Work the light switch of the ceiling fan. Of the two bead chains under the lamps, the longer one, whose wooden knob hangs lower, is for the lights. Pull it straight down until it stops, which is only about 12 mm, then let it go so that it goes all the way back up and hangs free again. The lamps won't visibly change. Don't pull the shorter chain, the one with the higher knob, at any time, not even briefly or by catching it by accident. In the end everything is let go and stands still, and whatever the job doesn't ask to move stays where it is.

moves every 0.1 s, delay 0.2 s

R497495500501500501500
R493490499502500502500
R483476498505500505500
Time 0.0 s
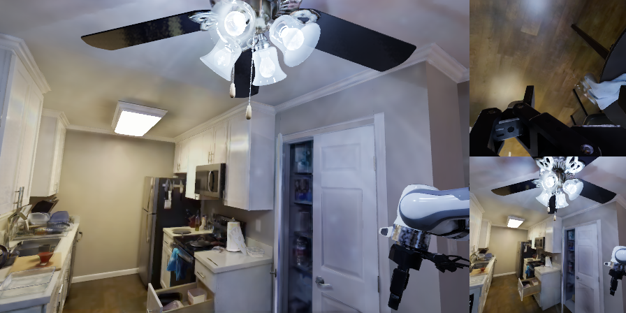C493 R616582423474597501439485422087e664510305

R473462496508501509500
R462447494511501512500
R456438492513502514500
R453433491514502516500
R452432490514502516500
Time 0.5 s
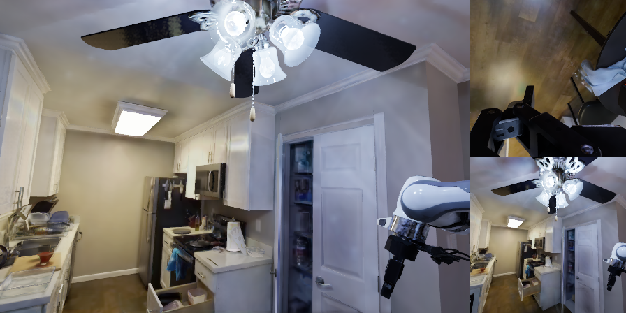C493 R607571423466594509441486421087e666512302

R453432490514502516500
R453433491513502516500
R453434491513502516500
R453434492513502516500
R453434492513502516500
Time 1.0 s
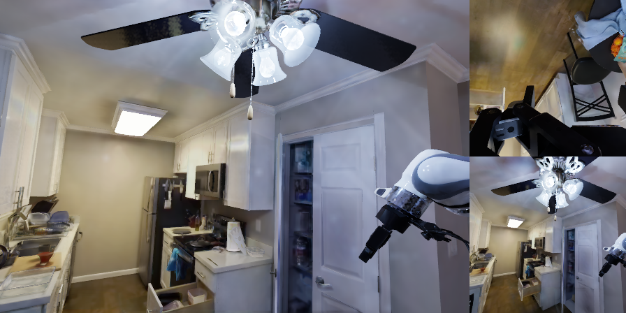C493 R590546420450583525442489419087e672516296

R453434492513502516500
R454434492513501516500
R454434492513501516500
R454434493512501516500
R454434493512501516500
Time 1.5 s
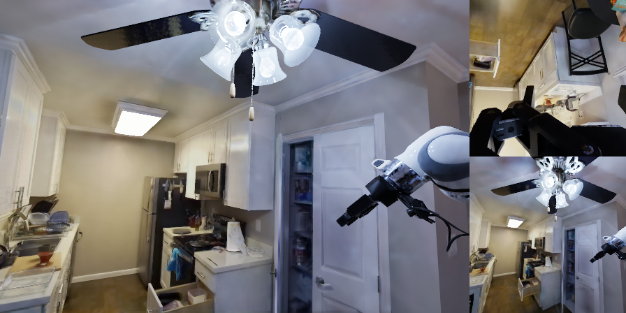C493 R573522417435566539443492418087e674518294

R454434493512501516500
R453434495512502515500
R452435496512502515500
R451434497512501515500
R450434497512501515500
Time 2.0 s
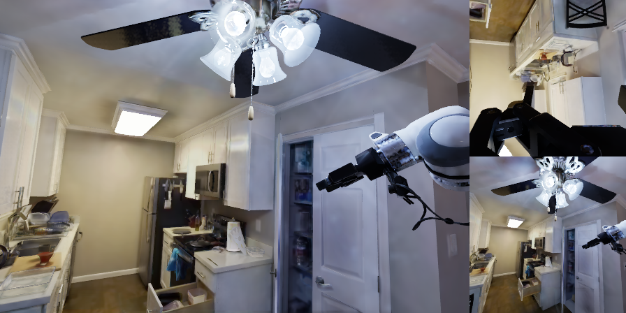C493 R557497413425545549443495418087e672517296

R450434498512501515500
R450434498511501515500
R450433498511501515500
R450432498512501516500
R450432498512501516500
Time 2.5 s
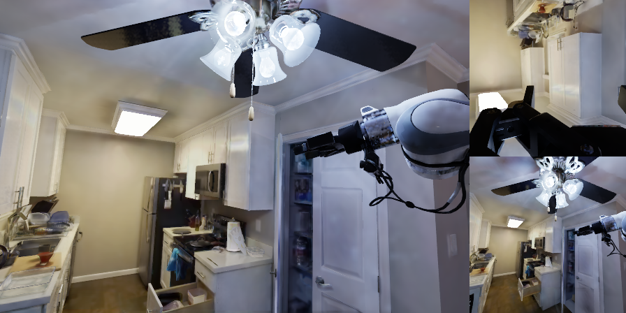C493 R540474410420522555443498418087e665512301

R453437499511501515500
R456442500510501513500
R467454504507501510500
R476465506505501507500
R487478507503502505500
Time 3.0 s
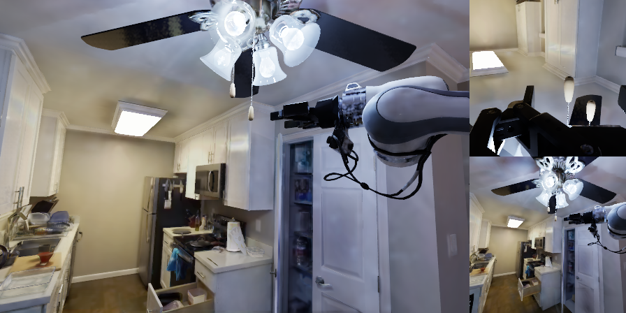C493 R524453406417500556444500417087e655508307

R494486506502502503500
R497492505
R499494504
R499496503
R499496503
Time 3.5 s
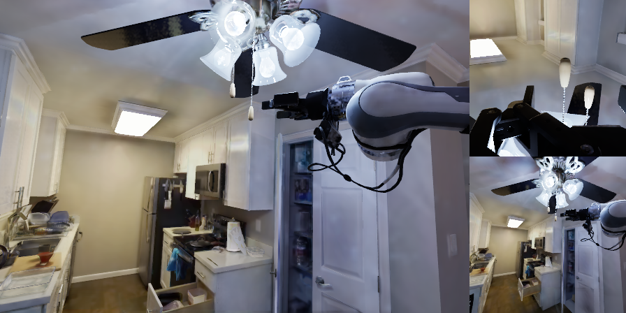C493 R521448407418496557443500418087e650506310

R499498503
R499499502
hold
hold
hold
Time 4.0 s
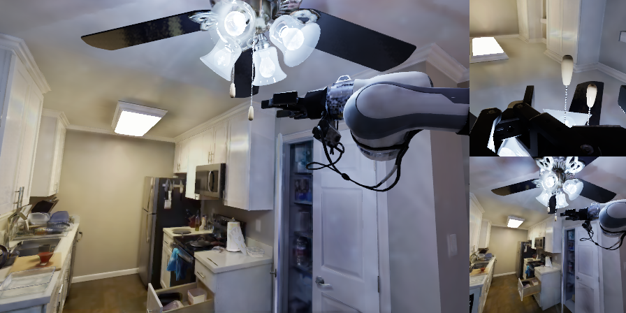C493 R521447408418495558442500418087e649506310

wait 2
R493502505
R486503511
R479504516
R476503519
R477502518
R480499515
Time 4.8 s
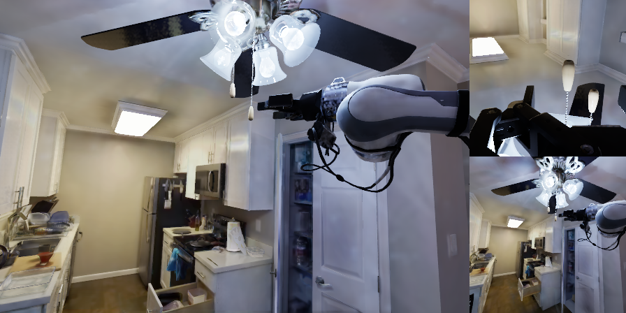C493 R517448411418495558442500418087e646505312

R484498512
R487497509
R489497507
R491497505
R492497505501500500489
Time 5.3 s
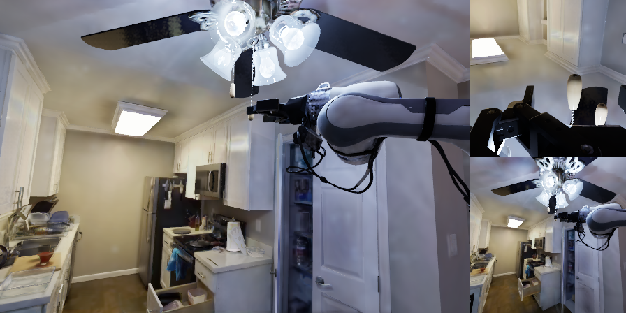C493 R511449416419495558442500418087e640505317

R492498505501500500489
R493498504500500500492
R494499503500500500489
R496499501500499500488
R497499500500499500478
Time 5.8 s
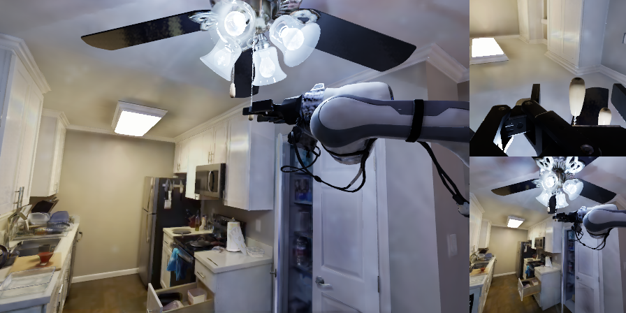C493 R509449417419495558442500419072e638504319

R498499499500499500486
R498499499500499500472
R498500499500499500482
R498500499500499500460
R498501499500499500460
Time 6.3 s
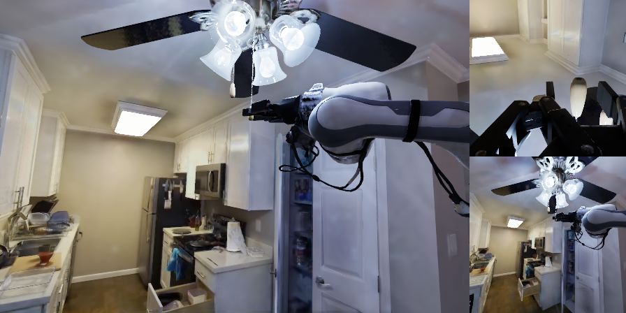C493 R508448418419495558442500418042e637504320

R499501500500500500467
R500500501500500500477
R501500501500500500484
R501500501500500500484
R501510501500500500484
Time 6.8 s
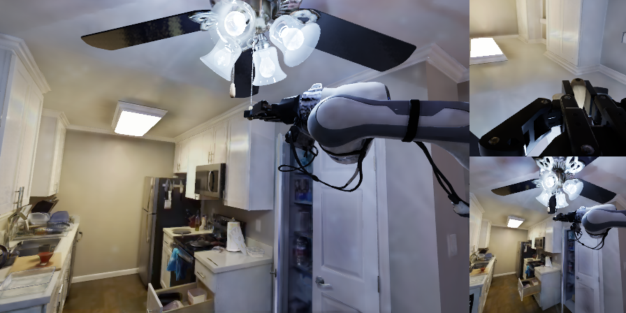C493 R507448417418495557443500418016e637504320

R501519501
R501520501
R501527500
R501533500
R501535500499501497490
R502536499499501497490
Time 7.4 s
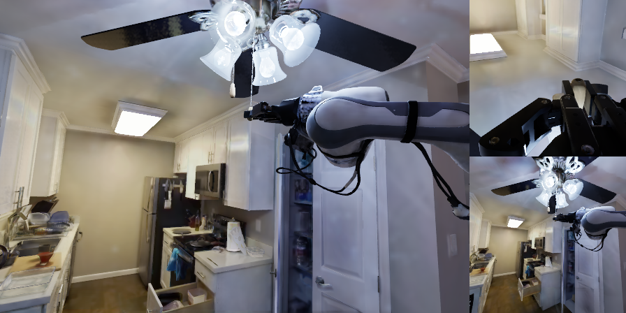C493 R507450418418492557443499418016e638504321

R503535499499501496490
R503535499498500496490
R502537499498500495490
R502540499497500495490
R501543499497500494490
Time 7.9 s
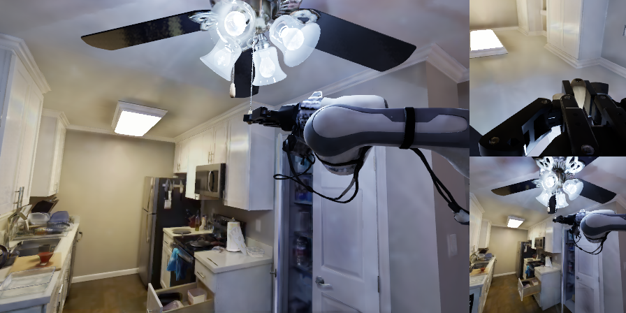C493 R507451418419489557442499418016e638504321

R500545499496500494490
R500545499496500493490
R499545499496500493490
R499545500496500492490
R498545500496500492490
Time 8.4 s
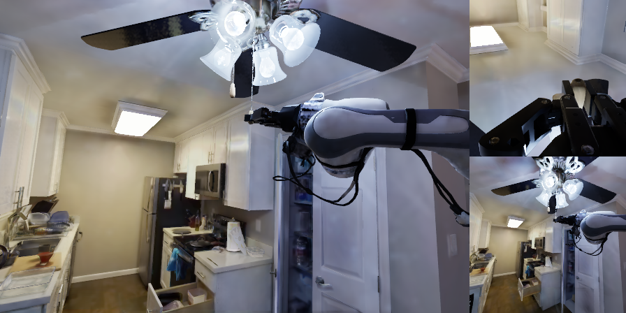C493 R508451417419487557442499418016e639504321

R498545500496500492490
R498545500496500492490
R498545501496500492490
R498545501496500492490
R498532501495500492490
R498519500495500492490
R498510501495500492490
R497502500495499492490
R497499500496499494490
R496499499496500495490
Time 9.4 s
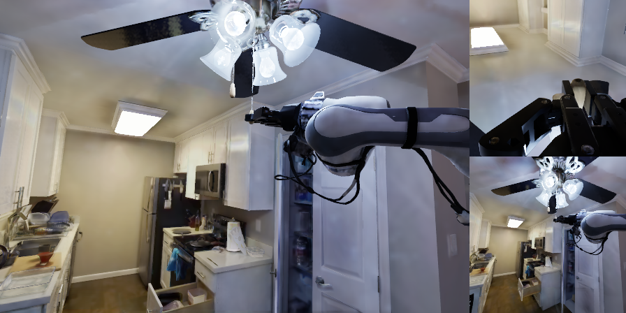C493 R509450418419489558442500418016e638504320

R495505500496500495526
R496505500497500496526
R497505500498500497526
R498504500498500497517
R498504500498500497508
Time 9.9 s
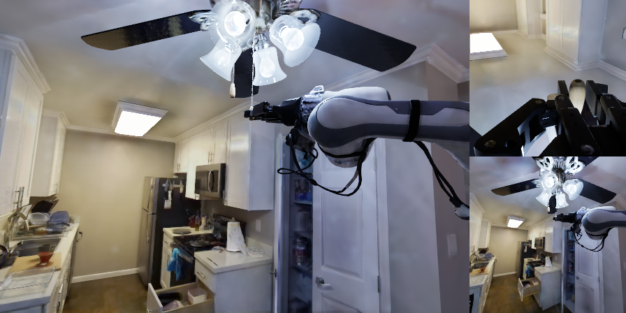C493 R508449418418492557443500418034e638504320

R499503500498500498500
R500502500
hold
hold
hold
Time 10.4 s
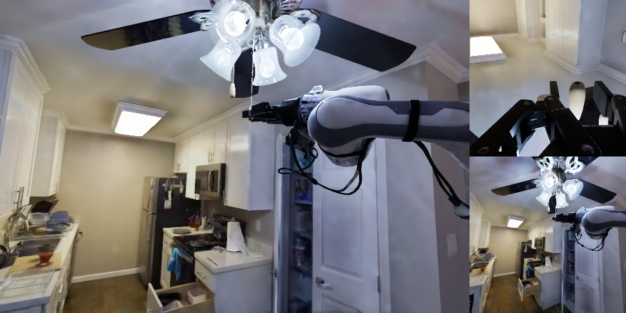C493 R508449418418494557443500418042e638504320

hold
hold
R505502496500500500540
R510503492500500500540
R521507484500500500540
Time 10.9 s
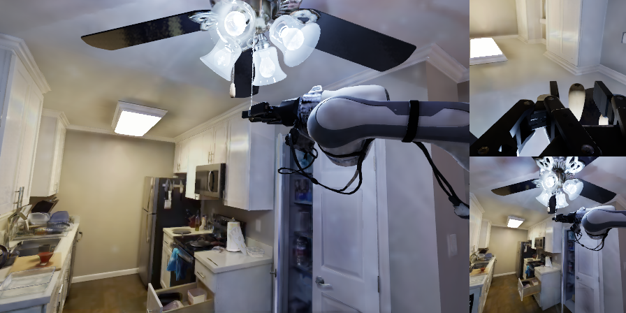C493 R508450418418495557443500418045e638504319

R531512477500500499532
R534515476500500499523
R535518476500500499514
R533519478499500500505
R529519481
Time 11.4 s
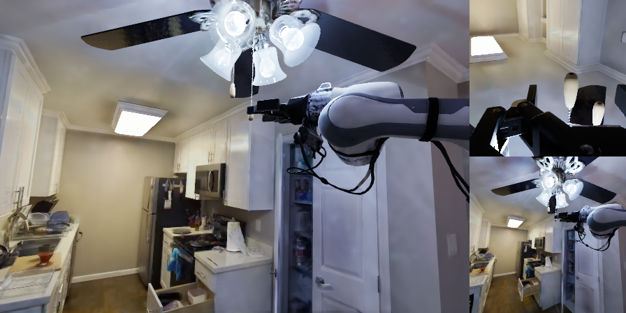C493 R514449412418494558442500418087e643505315

R525518484
R522516487
R519514490
R515511493
R513510494
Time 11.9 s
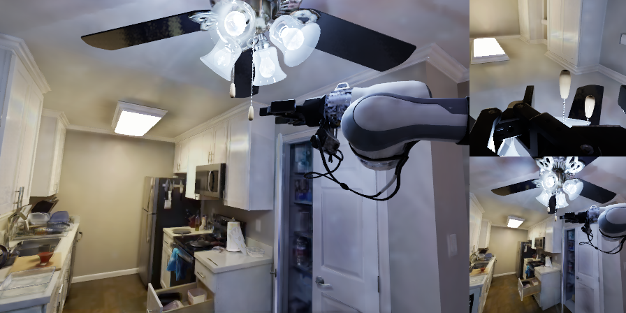C493 R521453407419495558442500419087e650507308

R513509494
R513509494
R514509493
R512508494
R509508496
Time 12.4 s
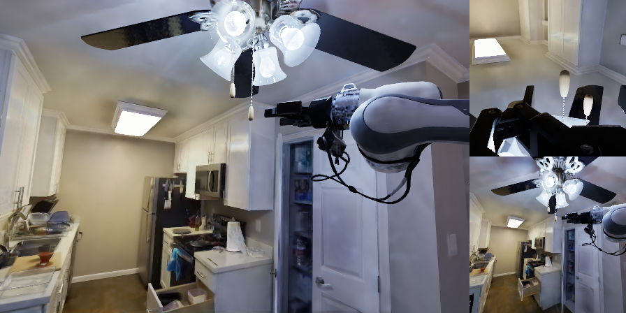C493 R524454406419495558442500419087e653507306

R507507497
R506507499
R506506499
R506505499
R505504499
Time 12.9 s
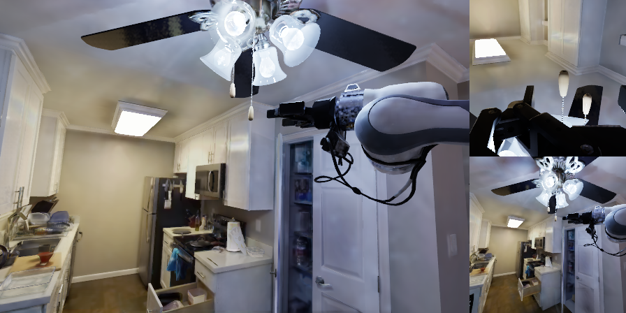C493 R525455405419496558442499419087e655508305

R504502499
R502500499
hold
hold
hold
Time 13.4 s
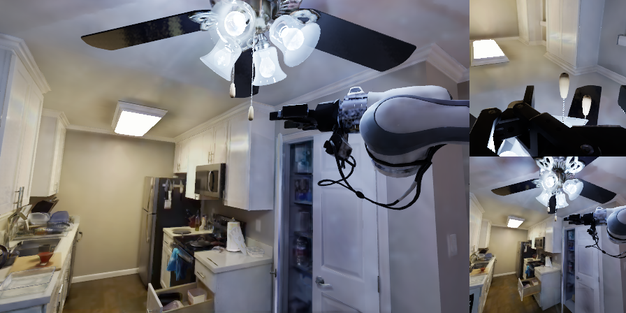C493 R526456404418495557443500418087e656508305

hold
hold
hold
hold
hold
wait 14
